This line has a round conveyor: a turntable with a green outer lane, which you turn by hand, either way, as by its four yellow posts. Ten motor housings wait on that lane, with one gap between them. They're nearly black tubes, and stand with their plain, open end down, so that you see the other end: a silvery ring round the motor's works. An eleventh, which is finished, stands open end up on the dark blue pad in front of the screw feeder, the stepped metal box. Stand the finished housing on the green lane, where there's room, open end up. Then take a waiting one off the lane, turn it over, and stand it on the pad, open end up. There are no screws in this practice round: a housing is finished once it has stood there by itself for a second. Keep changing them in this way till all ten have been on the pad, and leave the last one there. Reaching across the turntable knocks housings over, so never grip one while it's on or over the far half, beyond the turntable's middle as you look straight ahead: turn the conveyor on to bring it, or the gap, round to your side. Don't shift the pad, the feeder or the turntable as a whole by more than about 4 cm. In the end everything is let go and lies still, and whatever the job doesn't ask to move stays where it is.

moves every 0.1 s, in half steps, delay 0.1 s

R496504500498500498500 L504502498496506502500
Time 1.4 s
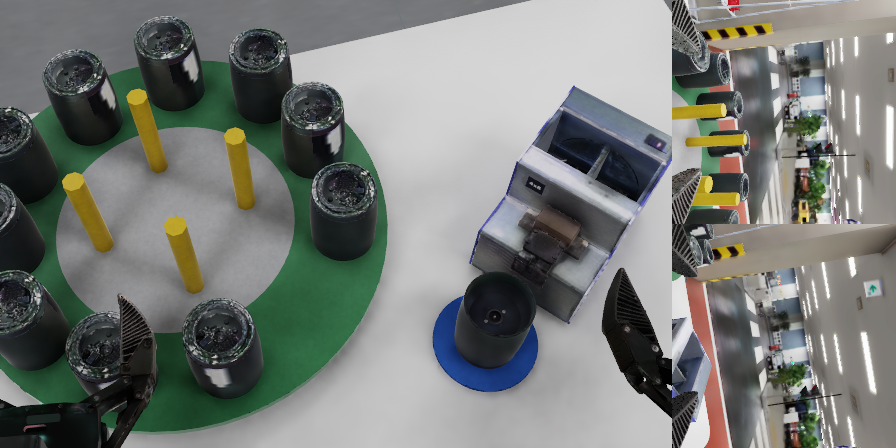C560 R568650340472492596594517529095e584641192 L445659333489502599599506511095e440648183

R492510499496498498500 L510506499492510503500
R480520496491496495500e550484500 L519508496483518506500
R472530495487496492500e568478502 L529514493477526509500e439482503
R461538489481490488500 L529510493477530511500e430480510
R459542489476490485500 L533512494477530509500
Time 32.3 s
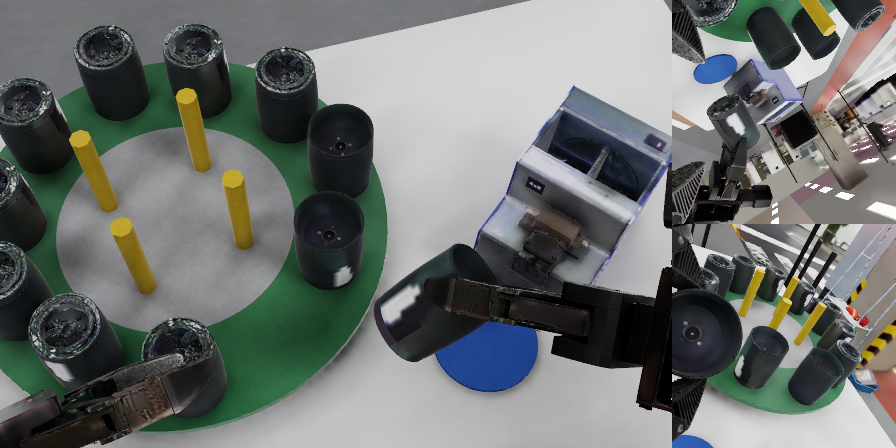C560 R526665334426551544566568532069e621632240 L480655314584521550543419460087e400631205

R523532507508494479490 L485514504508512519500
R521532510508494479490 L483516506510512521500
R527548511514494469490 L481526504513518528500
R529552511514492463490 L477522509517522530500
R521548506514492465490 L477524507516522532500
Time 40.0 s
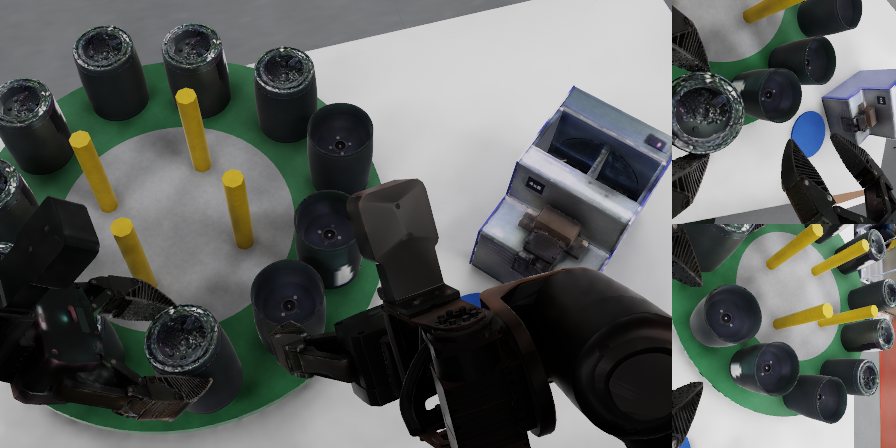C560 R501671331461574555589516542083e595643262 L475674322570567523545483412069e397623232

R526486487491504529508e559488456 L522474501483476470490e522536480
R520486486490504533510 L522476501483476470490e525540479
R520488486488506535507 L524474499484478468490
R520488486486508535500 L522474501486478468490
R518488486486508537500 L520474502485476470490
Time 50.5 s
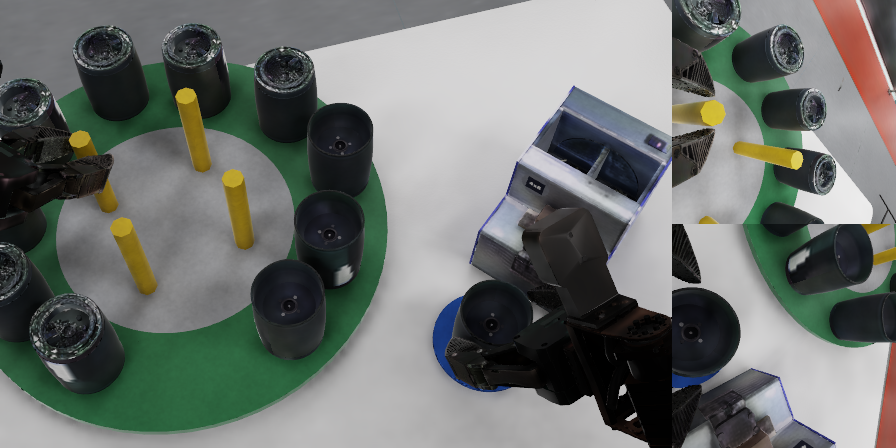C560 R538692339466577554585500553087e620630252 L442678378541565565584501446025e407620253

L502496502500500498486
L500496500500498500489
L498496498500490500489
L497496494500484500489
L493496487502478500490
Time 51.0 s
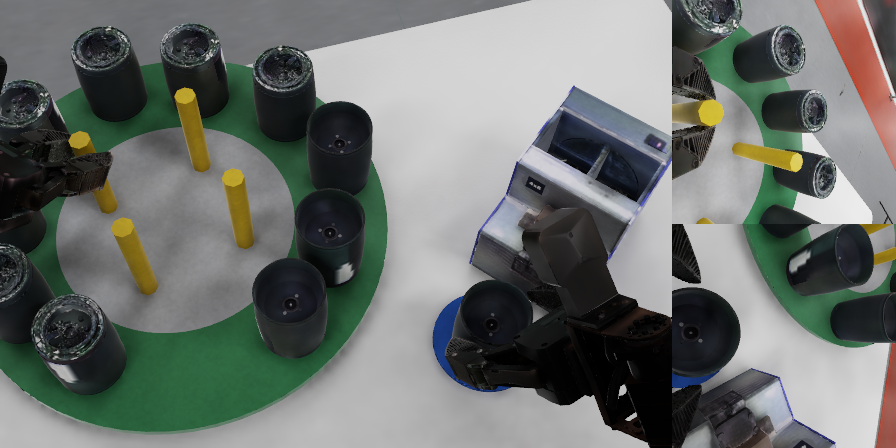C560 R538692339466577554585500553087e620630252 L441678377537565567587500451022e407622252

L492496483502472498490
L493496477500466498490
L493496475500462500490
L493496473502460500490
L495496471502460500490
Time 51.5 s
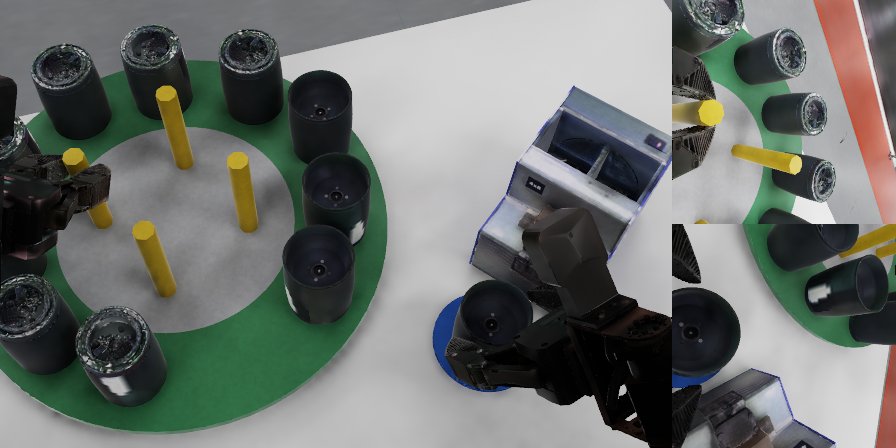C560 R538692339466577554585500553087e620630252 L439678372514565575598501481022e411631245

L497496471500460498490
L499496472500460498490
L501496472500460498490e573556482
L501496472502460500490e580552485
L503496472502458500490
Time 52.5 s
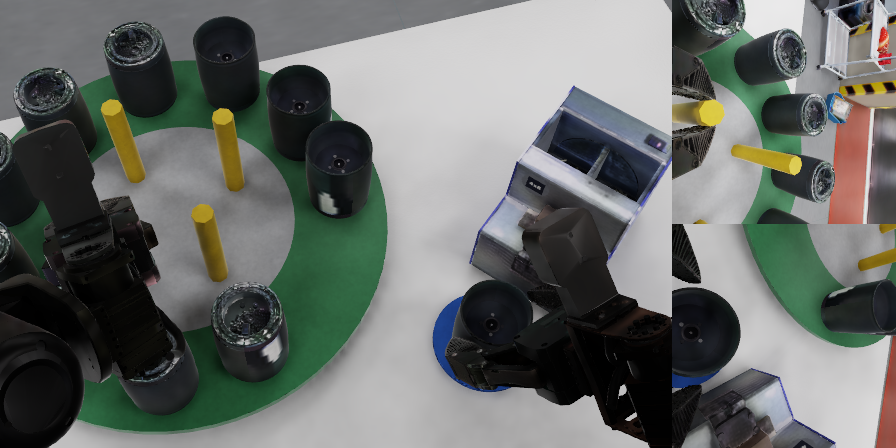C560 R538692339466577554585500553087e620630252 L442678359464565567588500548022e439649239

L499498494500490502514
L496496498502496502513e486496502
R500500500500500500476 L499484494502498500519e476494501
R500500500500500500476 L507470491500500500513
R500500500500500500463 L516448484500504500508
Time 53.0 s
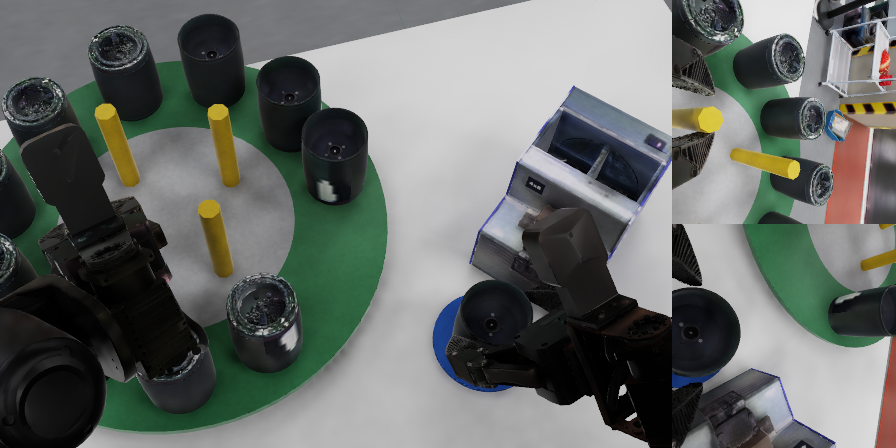C560 R538692338465577554584500553071e620630252 L442676356460565565585500552039e439649239

R500500500500500500474 L523436478500508500500
R500500500500500500478 L518442484502506500500
R500496500500500500478 L528460481500518500500
R500490500500500500478 L543474473496532500500e462492494
R500472500500496500490 L550484465496536502500e455490489
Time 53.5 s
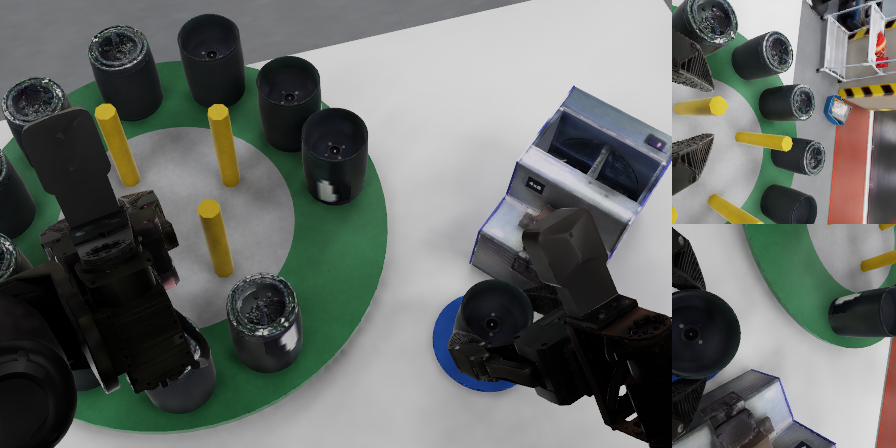C560 R538692338466577554585500553069e621629252 L450665350470566569592500539041e437648239

R498454502502492500490 L556492464496538504500
R497460508504494500490 L543496479498526500500
R491464507502482500490 L537504478498524500500
R484462502500468502490 L554510468494534501500
R492466513504478500490 L541506475496524502500
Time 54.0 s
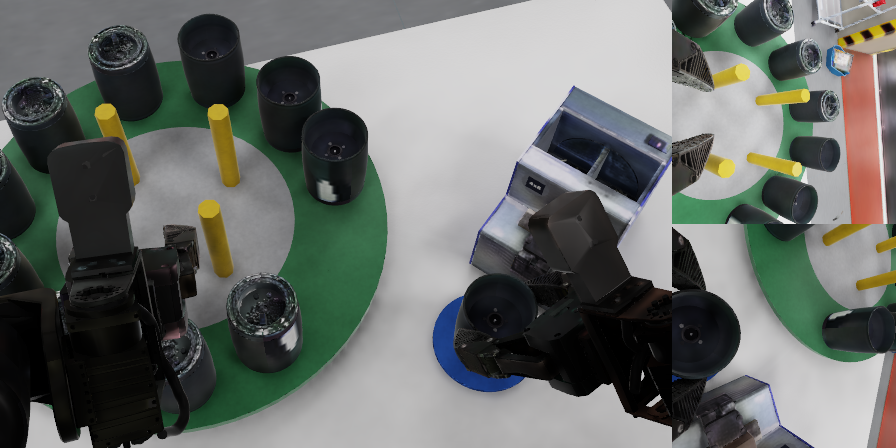C560 R537684338458577548576501565069e623625256 L462665343489569572599502512041e429647237

R482480518504476498490 L539506476498524502517
R462490516500464500490 L550512469496536500517
R460490530502460500490 L552516466494542501528
R460492536502460500490 L544516471494540501520
R456496531500460500490 L539516478494542501527e440460513
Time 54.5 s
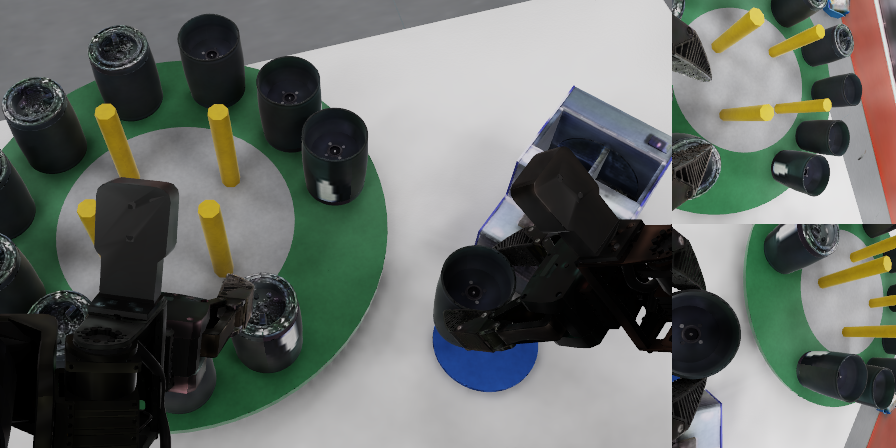C560 R529682342445577533553500585069e622619266 L474669336511572569598502482068e422644236

R454494533502462500490 L530516481494540501519e434450517
R469494523502478500490 L509508491498522504513
R476494519500484500490 L511506493498520502506
R472494517500482500490 L517508490498526502500
R471494521502482502490 L509506491498524504500e460460514
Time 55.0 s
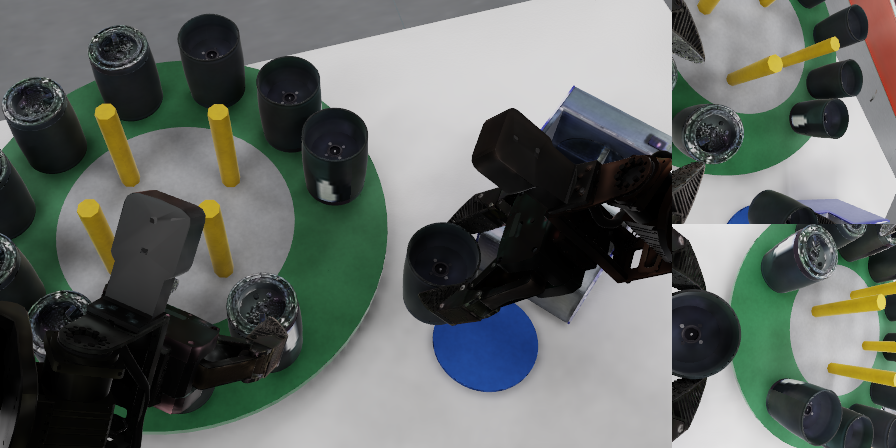C560 R522681347440577520532500595069e617617276 L479672333528574561591501458087e412636239

R480496514502488502490 L507504493498514502500e467466510
R486498513 L505504494498514502500
R485496510 L511504491498516500500
R483494512 L507502495498516502500
R484496512 L507504493498516502500
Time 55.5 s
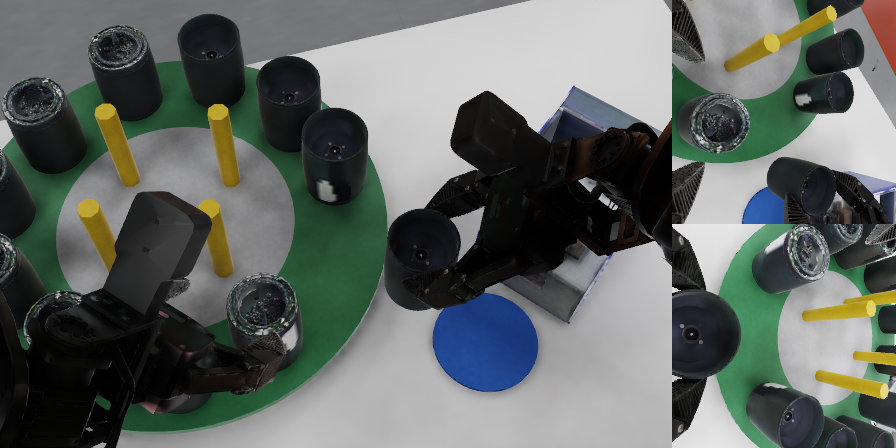C560 R518681350438577517527500596069e613617280 L482673331535576555584501445087e407629241

R485494510500498500490 L507502495498514500500e479472510
R489496507 L503502494498508500500e481476508
R491496507 L502502496498510502500
R491496505 L509502493498514502500
R494494503 L502500498500508502500
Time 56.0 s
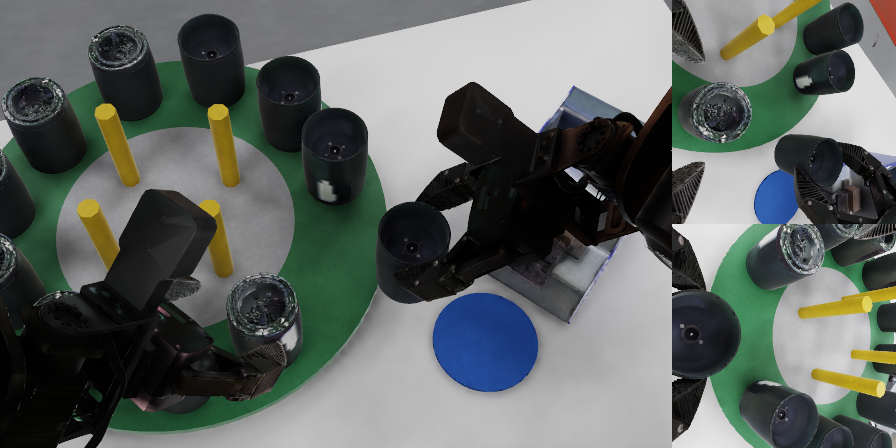C560 R516681352438577517527500596069e611617281 L483674330541576550577500437087e404625243

R496494504
R496496502
R496496502
R496496502
R496496502
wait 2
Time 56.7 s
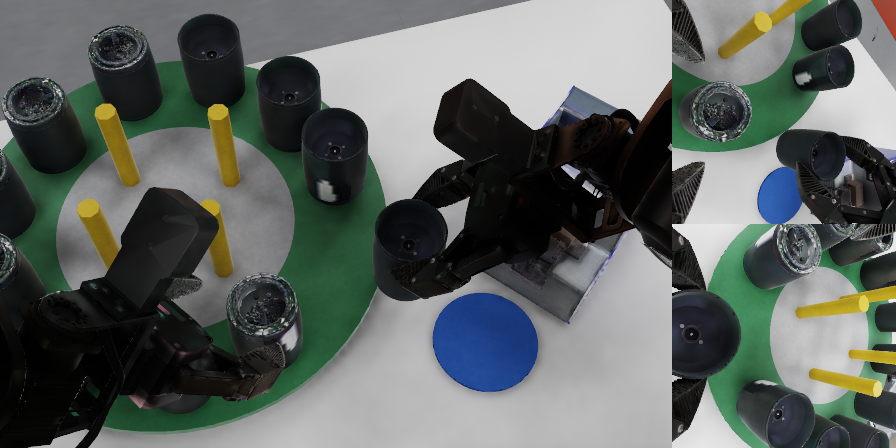C560 R515681352438577517526500596069e610618282 L483674330541577549577500436087e403624244

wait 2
R492500501500502500490 L506514505500502500500
R483500504500506500490 L509528511500506500500
R461498508500506500490 L518546520498508498500
R442496512 L523556529498506498500
R428502512 L522548523
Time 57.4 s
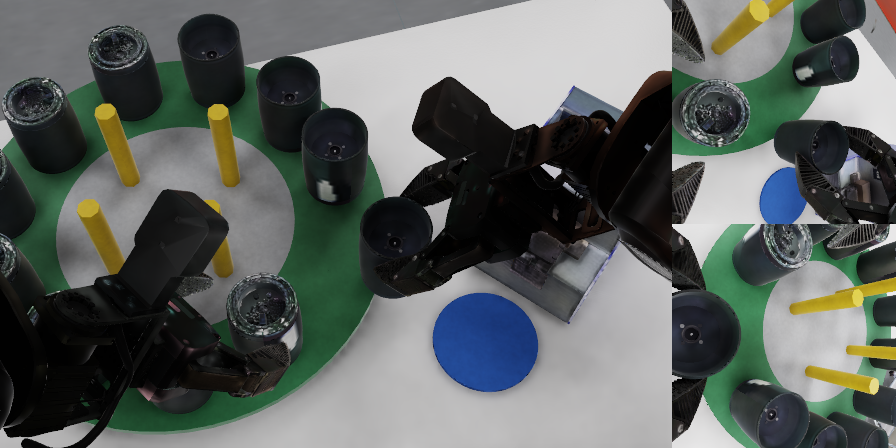C560 R508681353439577518529500596069e605619284 L486682334544576548574500432087e405625245

R430512514 L518534516
R459510507 L511514511
R475512505 L506506505
R481516508
R482516502 L504498502502500500486
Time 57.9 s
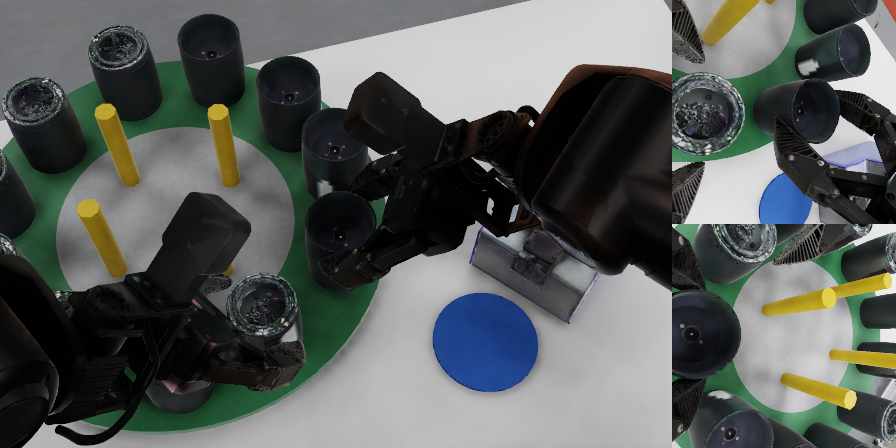C560 R497684355439577519529500596069e596622288 L488686336544577547574500432087e408627247

R494510501 L502498502502500500486
R502506504500502500514 L502500500500500500461
R502502500500502500509e499508494 L502500500500500500467
R502498498500502500513 L502496500500500500477
R505498494500500500508 L500494500500500500478
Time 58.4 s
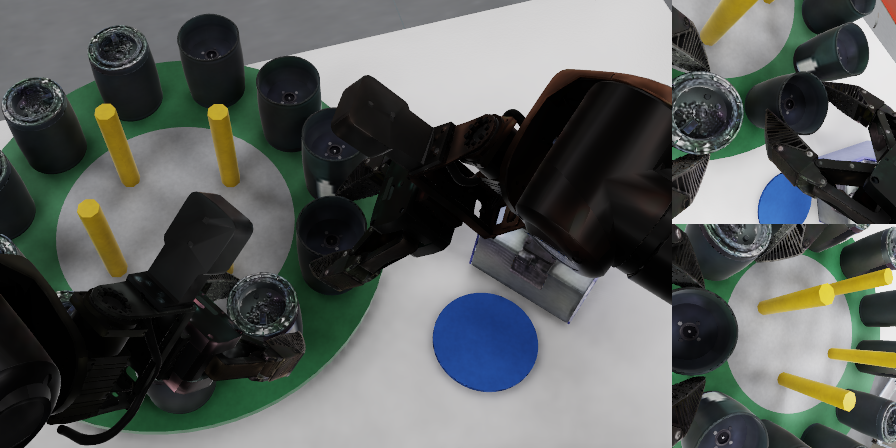C560 R497684356439577520530500595078e596623288 L488686337544577547574500432069e408627247

R519478488498500502505 L502472498498498496478
R536460482496502504500 L502450496499496492490
R543448475491510511500 L504440500498492484490
R539446462484514518500 L504446496495488475490
R529460457479516524500 L503462492493484469490
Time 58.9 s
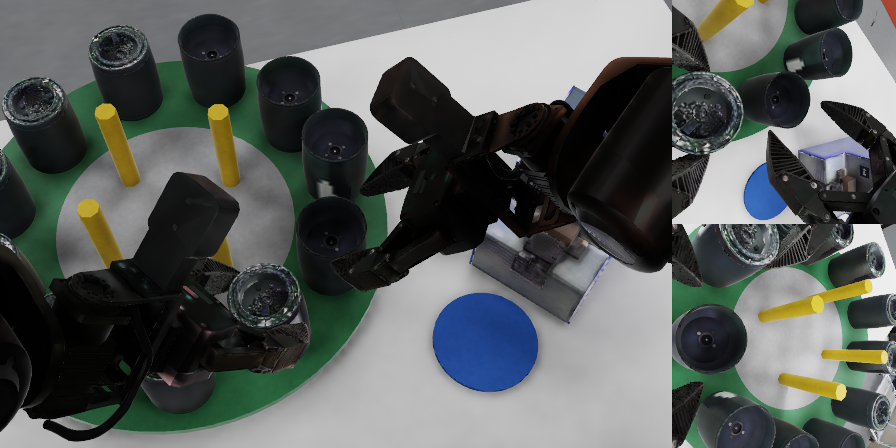C560 R503674350434573517534509593082e602623284 L490676334550573546576489436069e407627245

R519472458477518526500 L503472492492482465490
R513482453475520527500 L505480489490482465490
R511482453475520527500 L505480491490482465490
R513484453475520525510 L503480490490482465490
R513484453475520525510 L503480490490482465490
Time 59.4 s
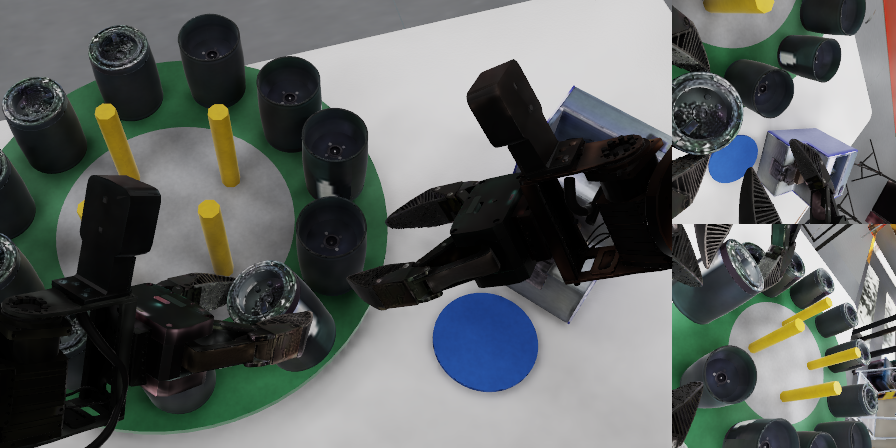C560 R506666340420558516543538582084e609629271 L492670332564559549576460450069e405631234

R509484455475518527510 L503480488490482465490e506526446
R509486457475518527506 L506480487490482463490e510526447
R511486461473520525500e496538429 L508478487490482463490
R511486461473520525500e492538427 L506478487488482462490
R508484463475520527500 L505478489488482462490
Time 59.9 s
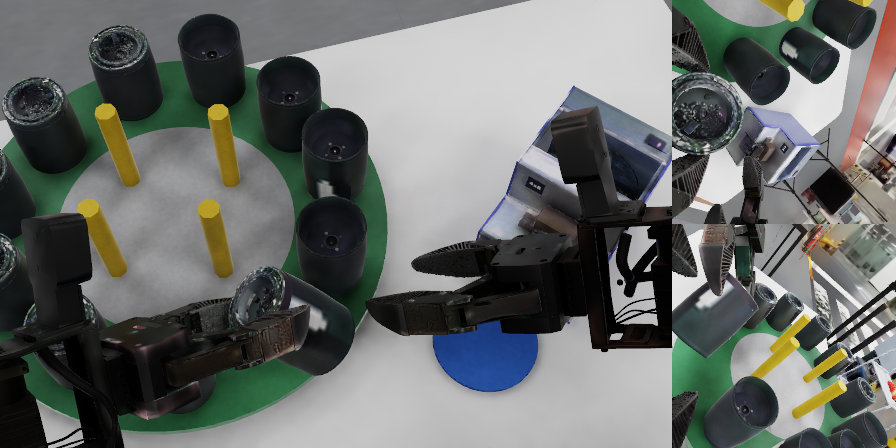C560 R507661329411541518543565563094e610637255 L494665329572542555566432466069e406636222

R510488465475520527500 L505478489490482463490
R510490467475518525500 L506478487490484463490
R510490469475518525500 L505478489490484463490
R507490473475520527500 L503478490490482465490
R507492473473520527500 L505476489490482465490
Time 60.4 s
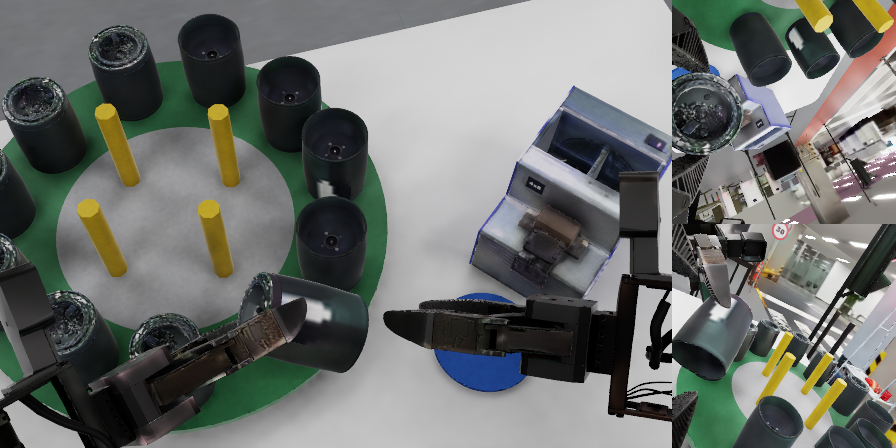C560 R509656322407523527532586540094e608643237 L495660326573524564544412482069e411641210

R507494473473518525500 L506476487490482463490
R507494477475518525500 L504476486490482463490
R506494479475518527500 L502478486490484463490
R506494479473518527500 L501478488490484463490
R506494479473518525500 L501480490492484467490
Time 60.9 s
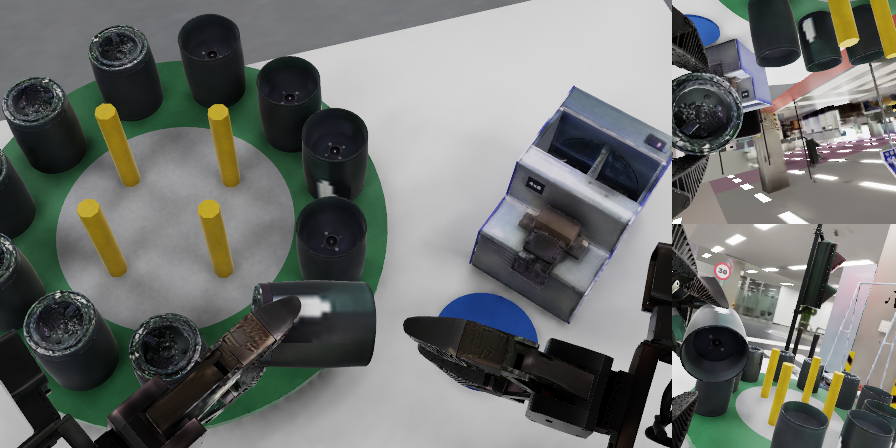C560 R510652318408507539514598515094e602645221 L496655324568507573515401496069e418644198

R506494479475518525500 L503480488493486471490
R504498484482514520500 L501482492496492481490
R503500488486510513500e508486469 L501486494497494488490
R501498494493504505500e518486486 L496490500499496494490e515504490
R497504490 L498494500
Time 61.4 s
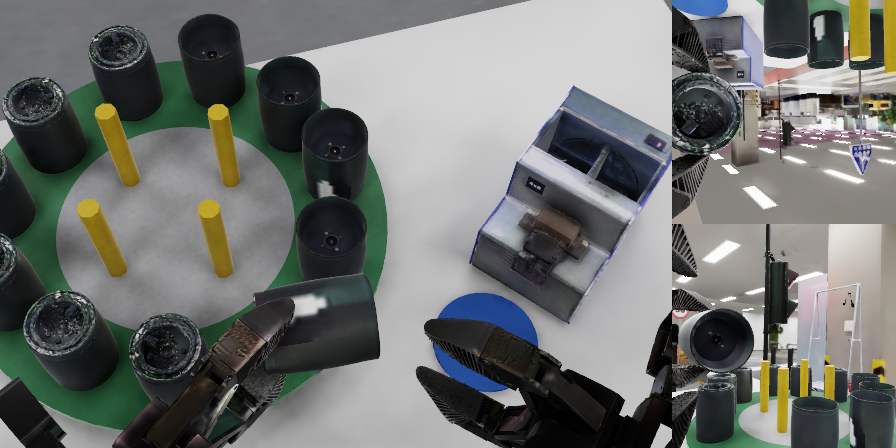C560 R512651316413500549500600500094e598645210 L497652321563501578500400501069e424646192

R497502494 L496496502
R498502496 L498496502
R498502496 L498496502
R498502496 L498496502
R498502496
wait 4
R487500507
R474502515
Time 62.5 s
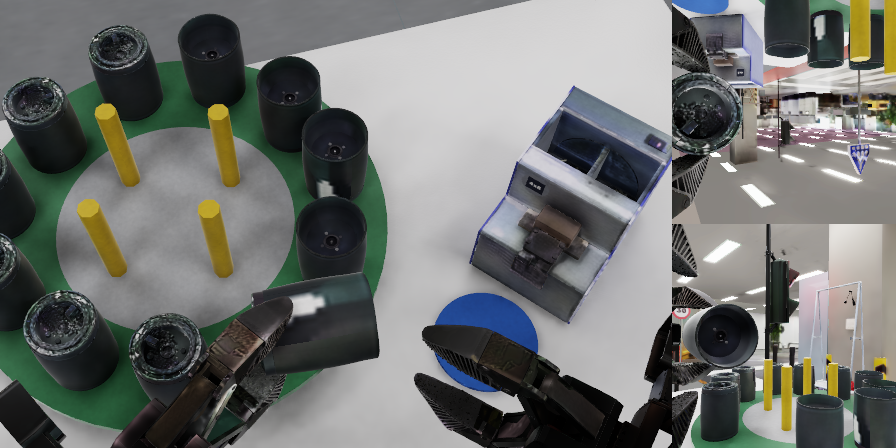C560 R510651315412500548500600500094e599645211 L497652322563500578500400501069e425646192

R454500529
R441502538e485520545
R457498525e502510536
R470502515500500500479
R474504517500500500479
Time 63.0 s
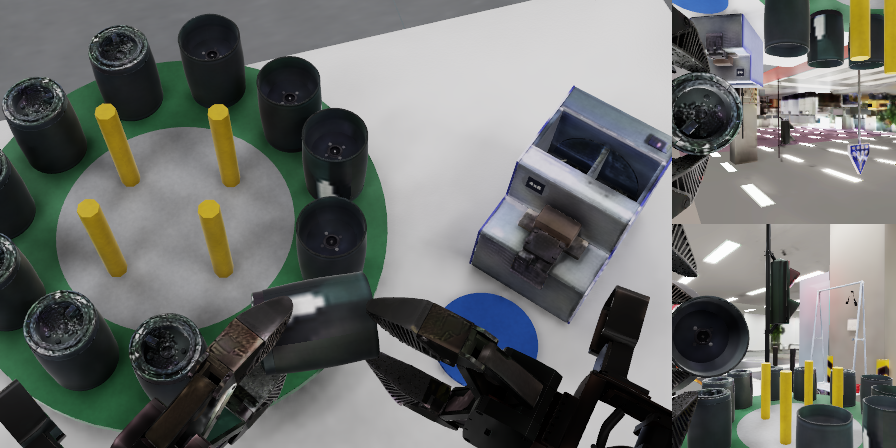C560 R500652321412500548500600500092e597648217 L497652322563500578500400501069e425646192

R480500514500500500460
R493500509500500500464e513498514
R500500504500500500475e521494510 L500500500500500500505
R500500504500500498478
R500500504500502498478 L499500494500500500518
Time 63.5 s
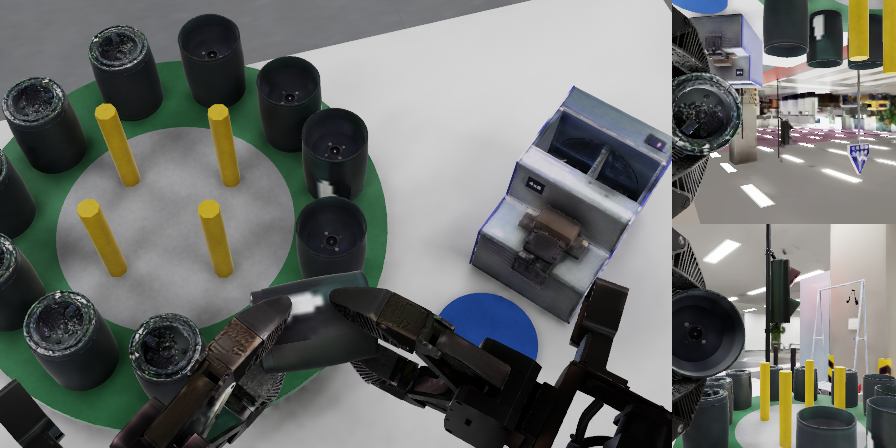C560 R498652322412500548500600500069e597648220 L496652322563500578500400501069e425646191

R500500504500502500478 L495500491500500500518
R506500505503500494490 L481500474502502502515
R510500503505498491490e525490513 L465506458502502502507
R523500511510496479490e541484525 L457512457505508511500
R531502514514494467490 L456514463508514519500
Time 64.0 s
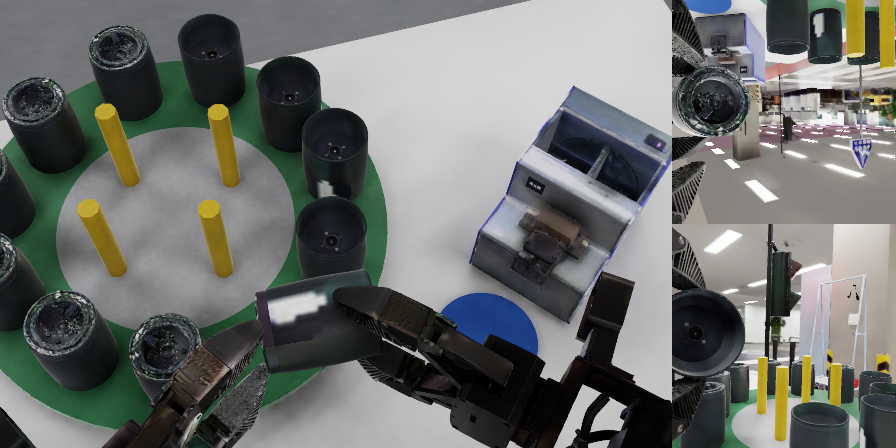C560 R500654323412507547509600502069e601646223 L492651315565499576502400497087e419642189

R542498519516492464490 L459512485513518526500
R548494522518492464490 L468516500515520530500
R551498526518492464490 L471512511518520532500
R550500524518492464490 L470510513519522530500
R552512524516494464490 L470510513519522530500
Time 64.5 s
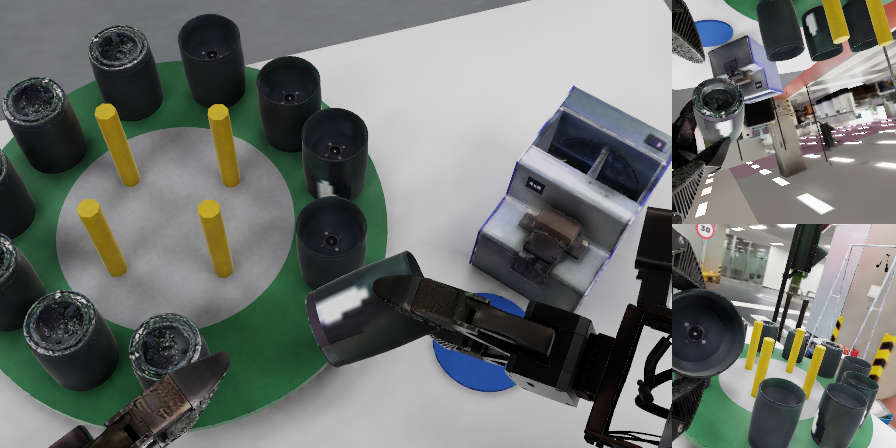C560 R512656328415530543540590517069e613639232 L485653313578506562523405480087e406634195

R552520524516492464490 L468512512519522530500
R552530524516492462490 L473514511517522530500
R555536526516494462490 L473516511517522530500
R550546522516494464490 L475516511517522528500
R544552521516494466490 L473518511517520528500
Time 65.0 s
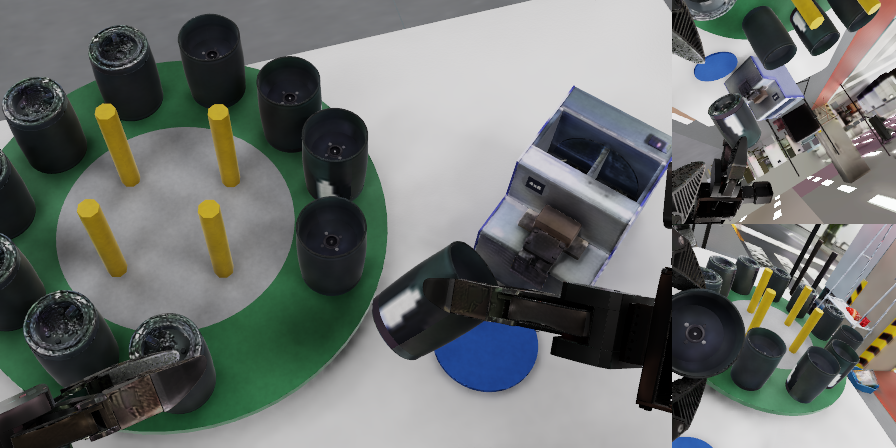C560 R526665333426551544566568532069e621632240 L479655315586518547540418459087e398628207

R523534511508494479490 L481512508510512519500
R521534508508494479490 L481514508510512519500
R528548515514494469490 L479522506515520526500
R529554513514492463490 L473522511519522530500
R523548509514492463490 L475520511519522528500
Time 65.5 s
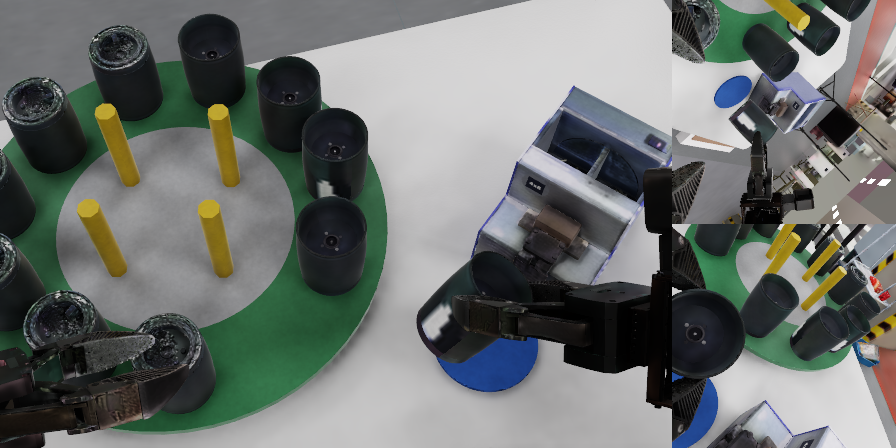C560 R534678336440565546579544542069e623629244 L474659316588531536547435441087e395624215

R517540508516492464490 L475522509517522528500
R509536505516490466490 L475524509517522530500
R504530502514490465490 L475524509517522530500
R502526502514492463490 L477524507517522528500
R496516504513492473490 L477524507519522528500
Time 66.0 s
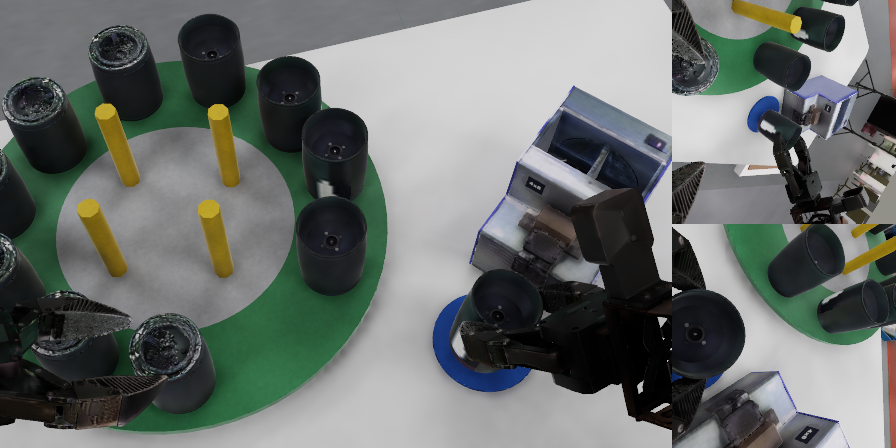C560 R539689338461576552586509551069e622629249 L468665318584549524547458422087e393620223

R492514501510494481490 L475524507519522528500
R496510502505498491490 L477522507517522528500
R492506499 L477520507517522528500
R496502502 L487512505510512517500
R498500504502500500504 L488510503508512515500
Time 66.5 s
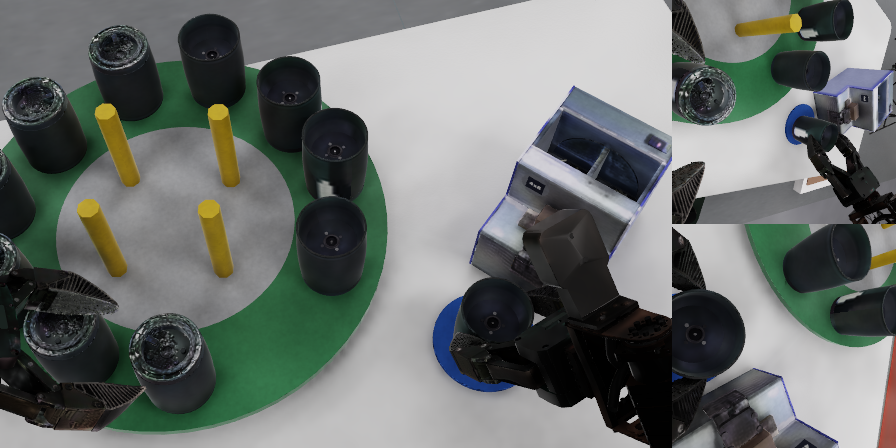C560 R538692338466577554585500553069e620630251 L463670320575564518539480410087e392617228

L483514504510514517500
L483512506512514517500
L490510503507508511500
R498498502502500500519 L490508501505508511500
R500498502500500500519 L488510503508512517500
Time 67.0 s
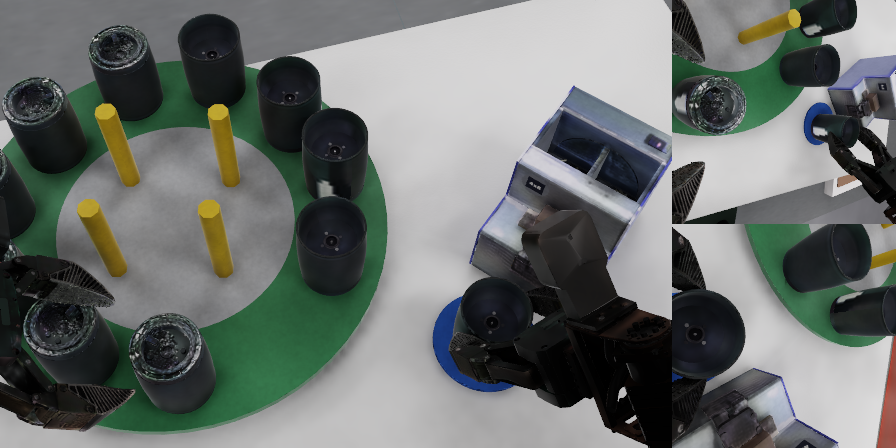C560 R538692338466577555585500553071e620631251 L460672320568571516531491405087e391615230

R500500498500500500515 L487510505510512517500
R500500500500500500507 L492508501509510511500
L492506499505506509500
L494504499
L496502500
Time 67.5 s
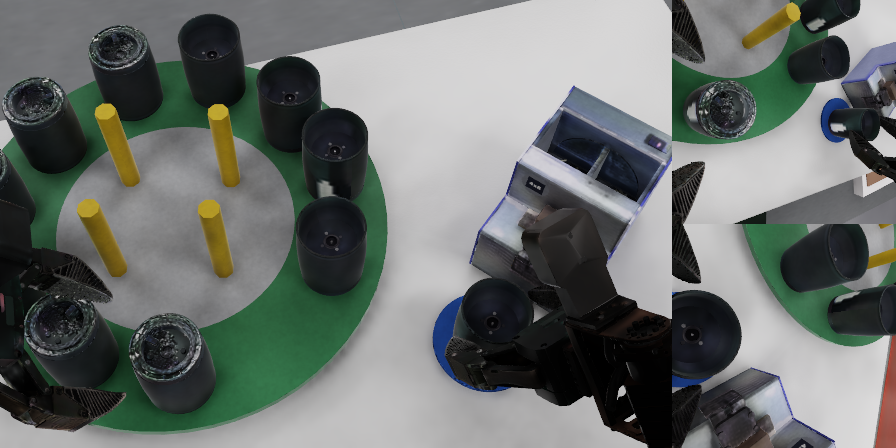C560 R538692338466577555585500553087e620631251 L459673321562577516524500403087e391614231

L496504500
L496506500
L496504500
hold
hold
